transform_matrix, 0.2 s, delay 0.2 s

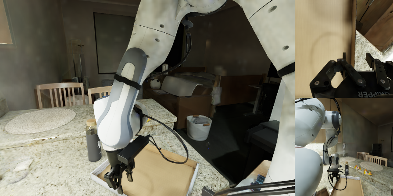R 380 222 -35, -22 -10 -97, -44 90 0, 56. Camera -4 403 443, 78 -55 -30, -57 -82 2
matrix: -0.873 -0.437 -0.216 0.380 -0.424 0.900 -0.104 0.222 0.240 0.001 -0.971 -0.035; gripper: 0.056

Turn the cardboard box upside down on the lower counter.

matrix: -0.875 -0.430 -0.223 0.371 -0.416 0.903 -0.107 0.220 0.248 -0.001 -0.969 -0.094; gripper: 0.045
